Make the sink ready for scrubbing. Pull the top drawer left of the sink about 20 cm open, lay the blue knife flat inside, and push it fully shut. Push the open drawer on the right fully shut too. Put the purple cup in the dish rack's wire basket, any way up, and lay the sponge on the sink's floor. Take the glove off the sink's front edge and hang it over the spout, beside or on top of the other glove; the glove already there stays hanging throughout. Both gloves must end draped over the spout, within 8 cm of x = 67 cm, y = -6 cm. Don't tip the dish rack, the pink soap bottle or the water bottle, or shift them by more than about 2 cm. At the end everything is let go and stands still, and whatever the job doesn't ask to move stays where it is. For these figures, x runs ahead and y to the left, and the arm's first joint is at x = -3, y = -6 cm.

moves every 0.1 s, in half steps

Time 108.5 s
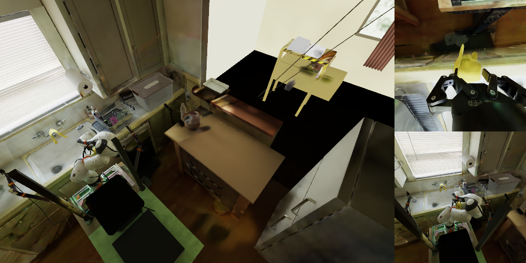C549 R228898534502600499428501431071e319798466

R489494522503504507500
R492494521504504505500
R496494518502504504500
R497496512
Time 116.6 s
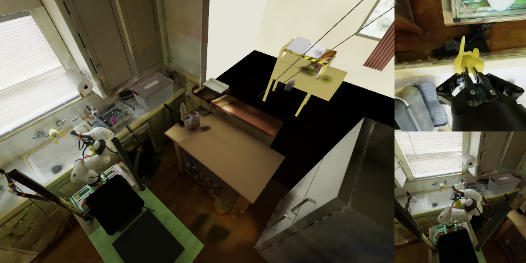C549 R228875534508599490427499432016e317795467

R494358525498500492490
R489358526500500493490
R483360527499502495490
R464364528500494493490e447452538
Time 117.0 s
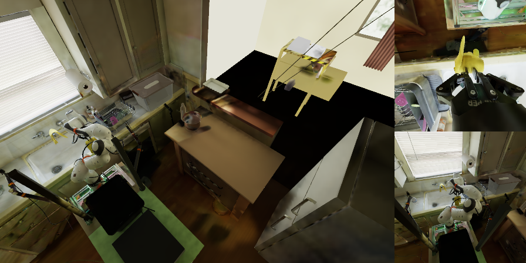C549 R226855535508599490427499431016e314791467

R449368530500486493490e434448551
R417376532502466492490
R395380534503450490490
R372388537506438490490
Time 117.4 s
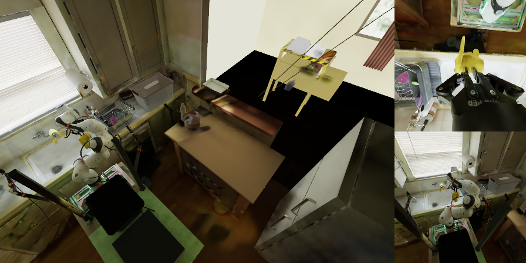C549 R215838536509599493442500419016e306787475

R358390537506434490490
R348392538506432490490
R347392540506432490490
R345400546506434490490
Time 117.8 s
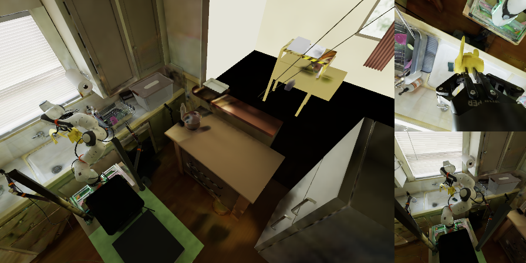C549 R192824538511599501476503403016e290780486

R345408551508434491490
R350418554508438491490
R355426557511442490490
R366436559511446490490
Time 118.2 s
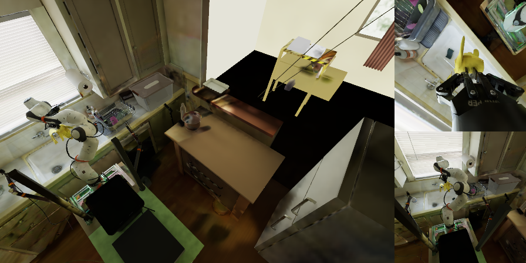C549 R169815540510599506511504401016e269775492

R372442560512448491490e348484511
R380448563513452494490e358496510
R387454562513454494490
R392462563512458496490
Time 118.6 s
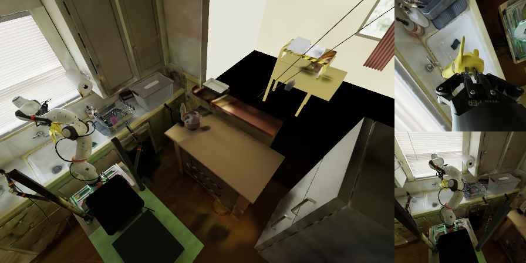C549 R150811545509599511538507408016e250774495

R394468562512458496490
R395470558511460497490
R394472555509460496490
R396476551508462498490
